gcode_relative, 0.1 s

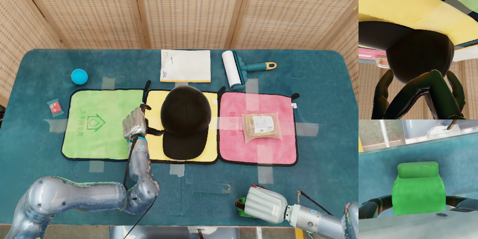R 268 -258 49, 1 0 -100, 15 99 0, 64, tips -15 89 124, -26 141 138, -35 86 99, -47 84 79, -64 80 73. L 521 62 93, 45 -76 -47, 86 51 0, 88, tips 35 79 127, 49 154 130, 46 83 83, 57 81 65, 70 83 52. Camera 219 -32 851, 38 2 -93, 3 -100 -1

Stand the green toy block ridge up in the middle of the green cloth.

T1 G91 G1 X0.7 Y0.3 Z2.5 A0.2 B-0.2 C0.1 S17.1
T2 G91 G1 X0.0 Y0.0 Z0.0 A0.0 B0.0 C0.0 S94.0
